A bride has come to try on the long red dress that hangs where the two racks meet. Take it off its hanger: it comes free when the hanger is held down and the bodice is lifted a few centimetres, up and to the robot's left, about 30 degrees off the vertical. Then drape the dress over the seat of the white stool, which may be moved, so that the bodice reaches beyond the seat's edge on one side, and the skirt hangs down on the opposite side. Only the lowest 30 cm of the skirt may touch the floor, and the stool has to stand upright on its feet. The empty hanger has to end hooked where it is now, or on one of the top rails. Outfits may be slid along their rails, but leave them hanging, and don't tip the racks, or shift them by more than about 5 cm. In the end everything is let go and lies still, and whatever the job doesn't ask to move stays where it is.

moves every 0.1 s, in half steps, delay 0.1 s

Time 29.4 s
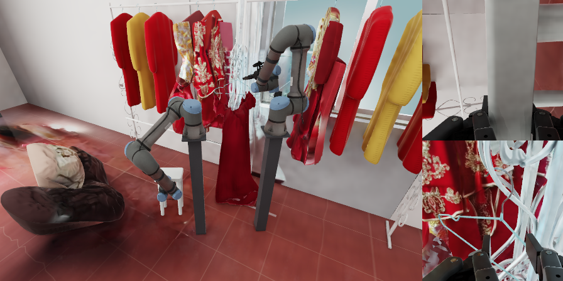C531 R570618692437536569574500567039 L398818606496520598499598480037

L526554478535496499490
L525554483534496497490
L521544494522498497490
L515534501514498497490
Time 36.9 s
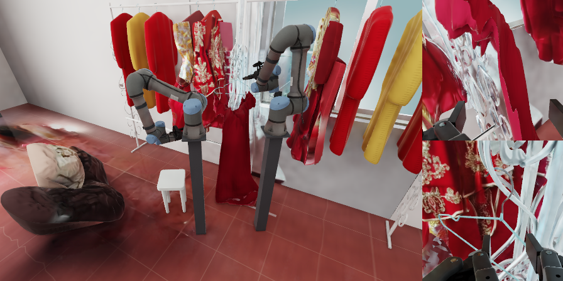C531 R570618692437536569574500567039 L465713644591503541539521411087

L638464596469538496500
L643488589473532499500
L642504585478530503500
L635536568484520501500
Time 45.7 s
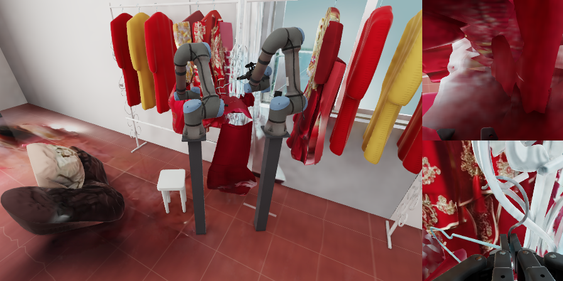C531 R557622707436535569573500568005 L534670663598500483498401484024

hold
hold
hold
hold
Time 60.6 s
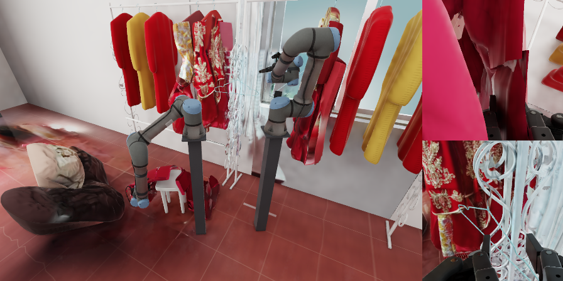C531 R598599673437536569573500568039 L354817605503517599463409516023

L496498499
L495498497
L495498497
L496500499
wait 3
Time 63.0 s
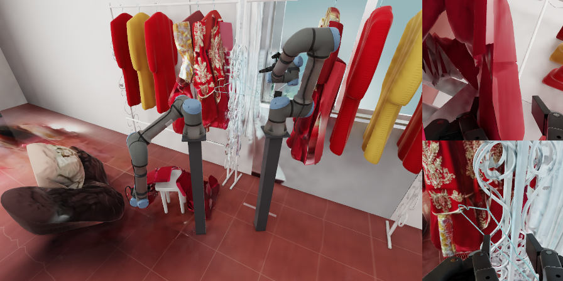C531 R598599673437536569573500568039 L354817603503517599464408517057

L496494431
L493492418
L493492418
L493490418
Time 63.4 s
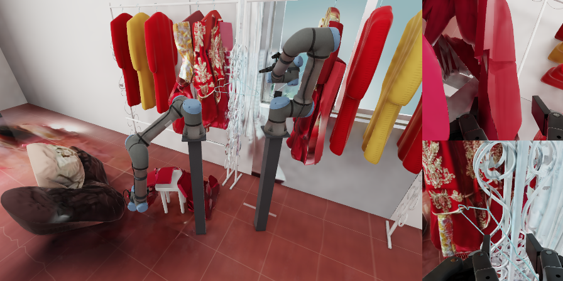C531 R598599673437536569573500568039 L353816590503517599464408517057

L494486420
L499462427500500500507
L502440432500500500507
L511406445500500500518
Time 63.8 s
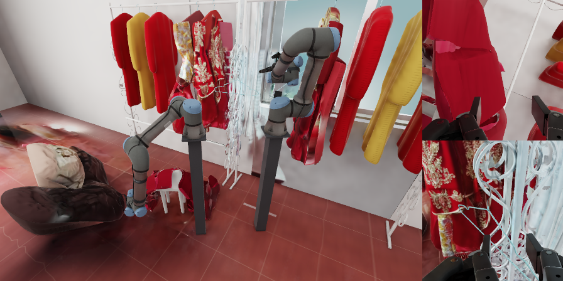C531 R598599673437536569573500568039 L354810576504517599463408517063

L512388450500500500512
L517366466500500500517
L519360472500500502507
L521368483500500502511
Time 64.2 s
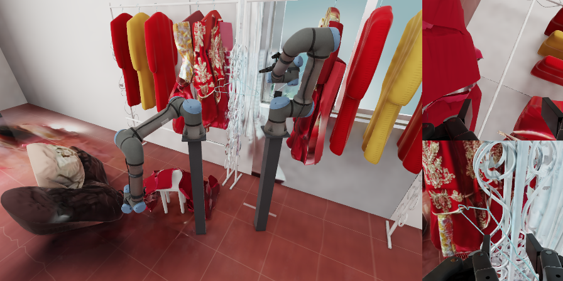C531 R598599673437536569573500568039 L357788570504516599463408516081

L519382484500498500506
L512418491498498500507
L507444493
L502478498
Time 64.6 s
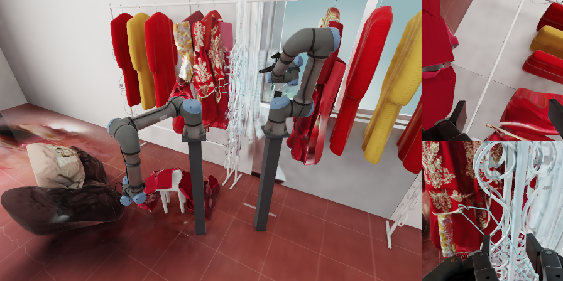C531 R598599673437536569573500568039 L360771568503517599464408517087

L501490496
hold
hold
hold
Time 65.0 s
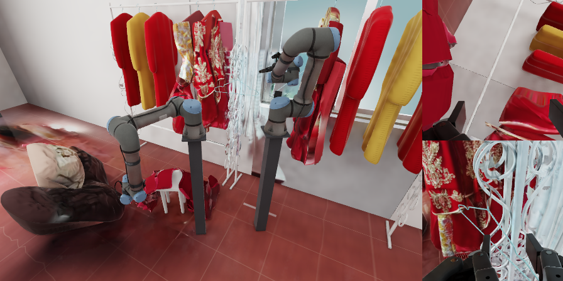C531 R598599673437536569573500568039 L360770567503517599464408517088

hold
hold
hold
hold
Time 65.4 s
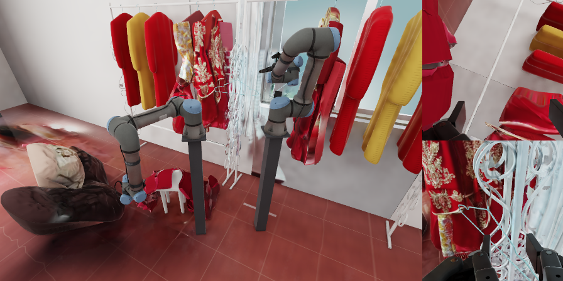C531 R598599673437536569573500568039 L360770567503517599464408517088

hold
hold
hold
hold
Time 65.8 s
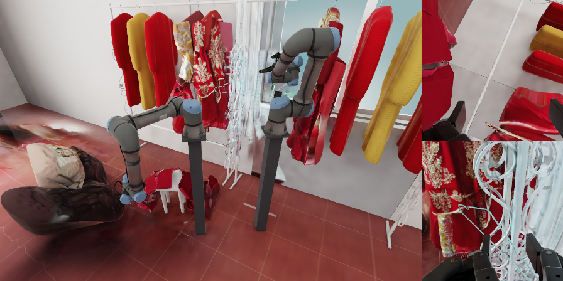C531 R598599673437536569573500568039 L360770567503517599464408517088

hold
hold
hold
hold
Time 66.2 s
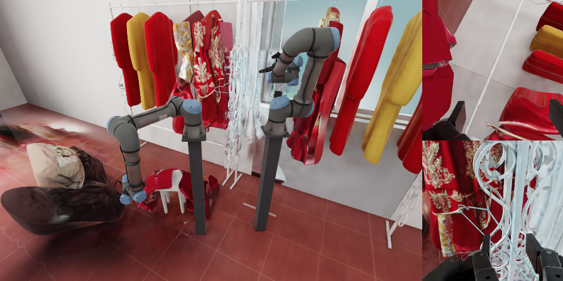C531 R598599673437536569573500568039 L360770567503517599464408517088

done
